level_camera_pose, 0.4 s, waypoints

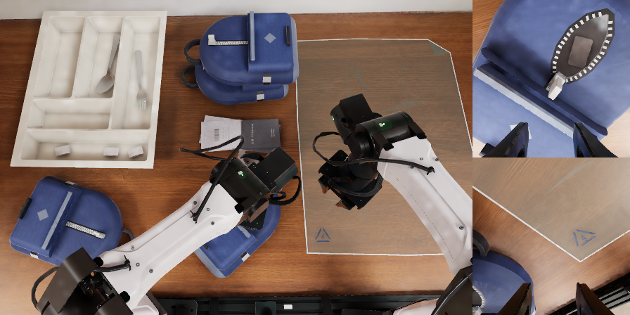R 184 767 181, -15 98 -15, 68 0 -73, 32. L -14 773 153, -8 99 11, 97 10 -22, 31. Camera 896, -2 95 32, 100 2 0
R546692295485598485568500427032 L496693288492599511597510478031

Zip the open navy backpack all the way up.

R546692295485598485568499427032 L487691282480595522595513530036
